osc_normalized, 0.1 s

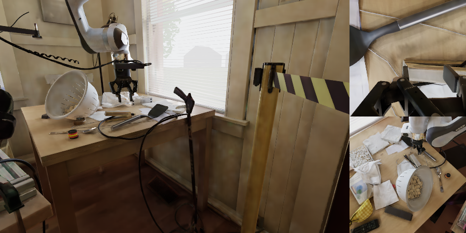R 572 25 103, -3 -9 -100, -93 36 -1, 55. Camera -25 -707 283, 78 56 -28, 58 -81 0

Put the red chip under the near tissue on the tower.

[0.063, 0.153, -0.005, -0.048, 0.012, -0.082, -0.21]
